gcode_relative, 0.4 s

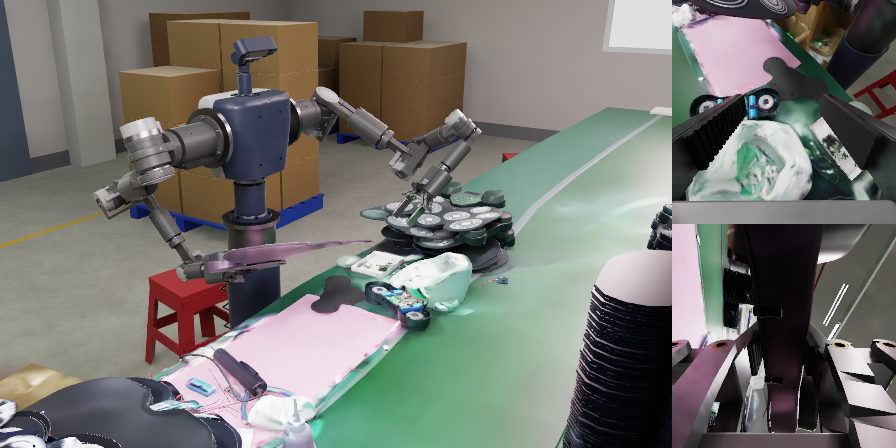R 227 -263 162, 93 -10 36, -32 28 91, 28. L 479 137 222, -38 -59 -71, -84 54 0, 73. Camera 1333 -1481 873, -53 78 -34, 83 56 0

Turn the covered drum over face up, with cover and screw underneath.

T1 G91 G1 X3.3 Y-1.4 Z-37.8 A9.4 B5.7 C3.9 S0.0
T2 G91 G1 X0.0 Y0.0 Z0.0 A0.0 B0.0 C0.0 S74.8
